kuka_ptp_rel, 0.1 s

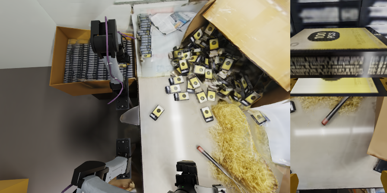R joints -12 78 98 -83 -6 -11, 278 -233 316, 46 0 -89, 0 -100 -1, 93. L joints 91 105 41 -27 0 1, -3 431 -49, 0 -3 -100, 100 0 0, 65. Camera 130 -54 837, 2 25 -97, 100 -6 0

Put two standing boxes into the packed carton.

L: PTP_REL {A1 -0.01, A2 0.07, A3 -0.18, A4 0.30, A5 0.00, A6 -0.01}
L: GRIP(54.4)
